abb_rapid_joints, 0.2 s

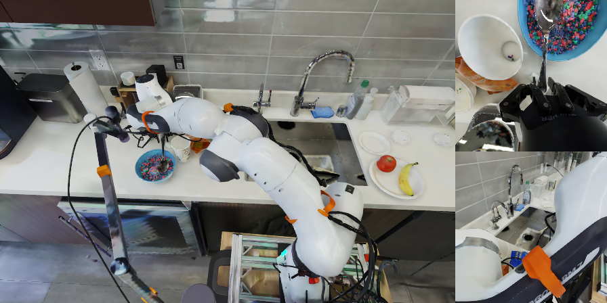R joints 63 59 -19 -59 17 117 31, 479 616 241, 0 0 -100, -24 97 0, 38. Camera -267 249 1131, 62 5 -78, 8 -100 0
MoveAbsJ [62.8,59.2,-18.7,-58.9,17.4,116.6,30.8], vmax, fine, tool0;
g_MoveTo 38.5;

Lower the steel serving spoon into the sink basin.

MoveAbsJ [62.9,58.8,-18.7,-59.3,17.4,116.5,31.0], vmax, fine, tool0;
g_MoveTo 39.0;
